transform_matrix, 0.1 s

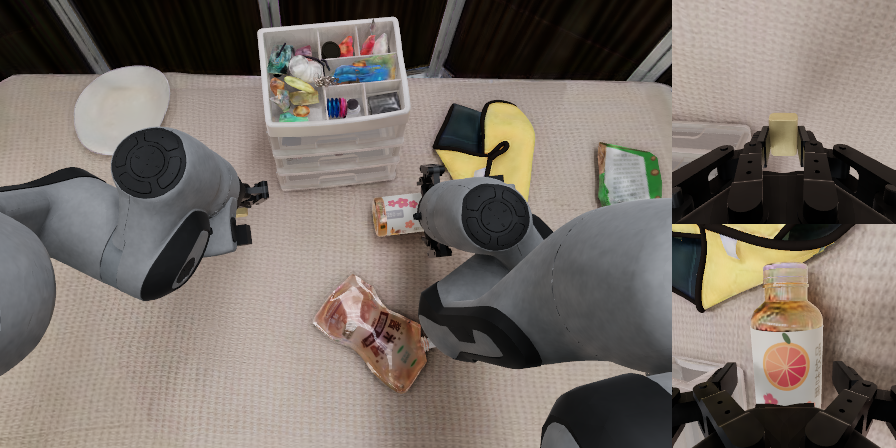R 562 -176 54, 40 4 -91, -91 -9 -41, 85. L 556 133 105, 30 -5 -95, -11 99 -9, 24. Camera 236 -24 834, 36 0 -93, 0 -100 0
right matrix: 0.102 -0.909 0.404 0.562 -0.995 -0.095 0.039 -0.176 0.002 -0.406 -0.914 0.054; gripper: 0.085
left matrix: -0.948 -0.111 0.297 0.556 -0.132 0.990 -0.052 0.133 -0.288 -0.088 -0.954 0.105; gripper: 0.024

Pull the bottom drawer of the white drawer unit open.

right matrix: 0.126 -0.906 0.403 0.540 -0.992 -0.124 0.030 -0.173 0.023 -0.404 -0.915 0.091
left gripper: 0.000
